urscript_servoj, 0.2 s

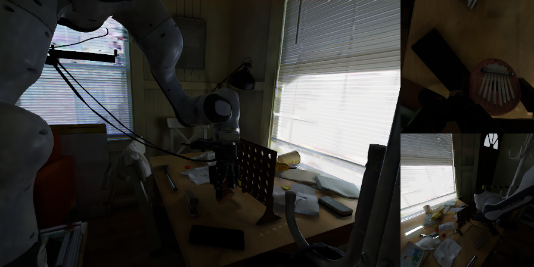R joints 45 23 -30 -121 -1 130 88, 514 108 99, -13 -25 -96, 93 32 -21, 60. Camera 188 -392 430, 41 89 -21, 91 -42 2
servoj([0.7914, 0.4083, -0.5194, -2.1198, -0.0149, 2.2713, 1.5332])
rq_move(81)

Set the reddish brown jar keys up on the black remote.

servoj([0.5668, 0.3517, -0.4191, -2.1559, 0.2280, 2.2239, 1.0335])
rq_move(196)
